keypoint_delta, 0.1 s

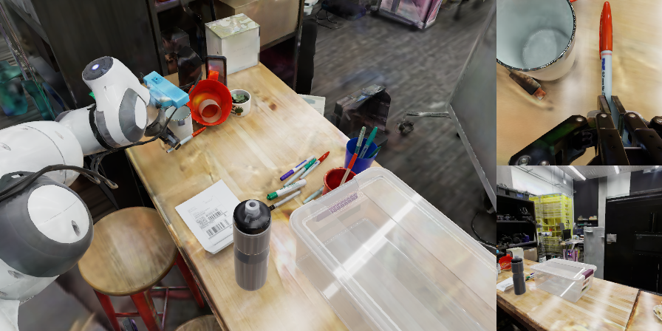R -202 711 744, 28 91 32, 70 3 -71, 9. Camera 772, 0 73 68, 100 0 0

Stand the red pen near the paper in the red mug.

R503486488511500490499499502
